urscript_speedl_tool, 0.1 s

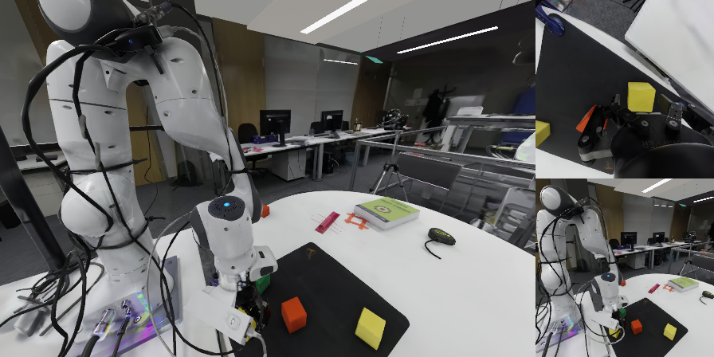R -73 504 276, 2 100 -2, -90 2 44, 82. Camera 540, -1 37 93, 100 3 0

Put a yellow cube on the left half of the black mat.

speedl(in_tool([-0.001, 0.001, 0.012, 0.00, -0.04, 0.00]), a=5)
rq_move(63)
